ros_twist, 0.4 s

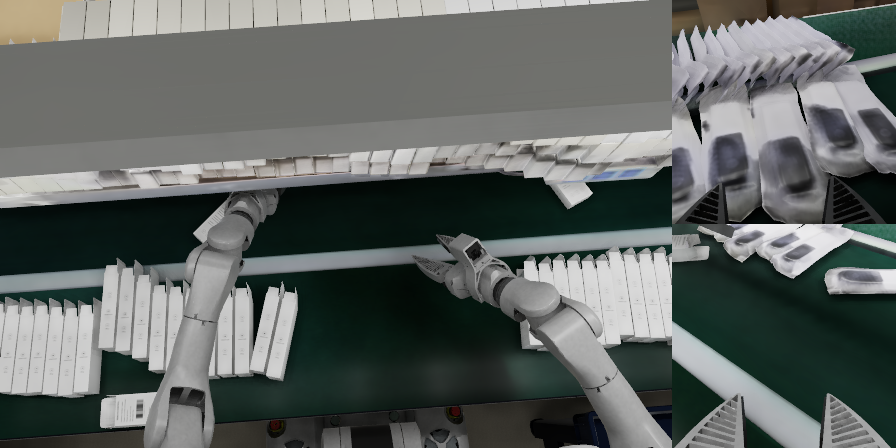R 455 -154 85, 58 40 -71, 58 -82 1, 60. L 697 186 54, 78 -20 -60, -25 -97 -1, 79. Camera 77 57 1313, 35 -1 -94, -7 -100 -2

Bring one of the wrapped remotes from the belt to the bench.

right_twist: {linear: {x: 0.000, y: 0.000, z: 0.000}, angular: {x: 0.00, y: 0.00, z: 0.00}}
right_gripper: {position: 0.062}
left_twist: {linear: {x: 0.034, y: -0.041, z: -0.012}, angular: {x: 0.00, y: -0.03, z: 0.23}}
left_gripper: {position: 0.081}
